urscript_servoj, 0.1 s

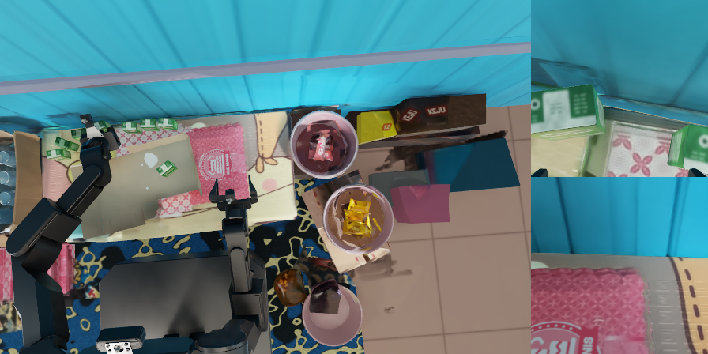R joints 1 6 -1 -114 -5 0 43, 447 -227 171, 94 1 -34, 2 -100 3, 99. L joints 59 -21 -71 66 66 53 -43, 645 194 133, 62 15 -77, 19 -98 -3, 57. Camera 342 -328 1377, 9 0 -100, -8 -100 -1
servoj([0.0156, 0.1068, -0.0158, -1.9833, -0.0845, -0.0018, 0.7434]) # right
rq_move(3) # right
servoj([1.0367, -0.3705, -1.2455, 1.1576, 1.1562, 0.9188, -0.7571]) # left
rq_move(110) # left

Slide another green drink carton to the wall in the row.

servoj([1.0027, -0.4087, -1.2031, 1.2508, 1.1278, 1.0426, -0.7447]) # left
rq_move(108) # left
